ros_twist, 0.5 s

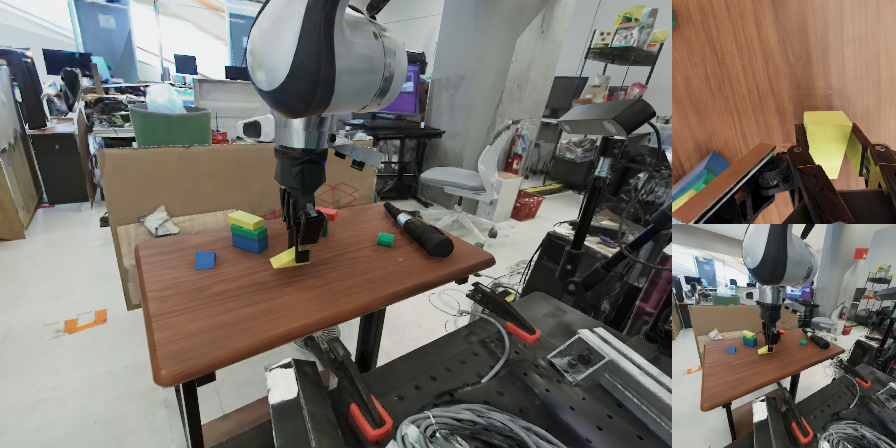R 537 103 41, 0 -1 -100, -99 11 0, 29. Camera 112 300 294, 78 -48 -40, -50 -86 7

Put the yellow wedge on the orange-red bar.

twist: {linear: {x: 0.072, y: -0.070, z: 0.098}, angular: {x: 0.00, y: 0.00, z: -0.53}}
gripper: {position: 0.000}
